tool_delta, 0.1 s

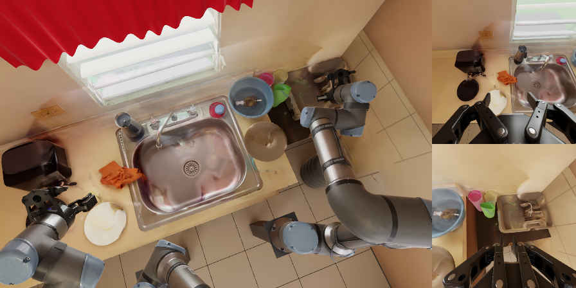R 504 1007 543, 0 91 42, 98 -8 17, 25. L -438 779 58, -17 88 45, 95 2 32, 88. Camera 1395, 0 95 30, 100 0 0

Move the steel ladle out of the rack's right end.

R519574587494498504501
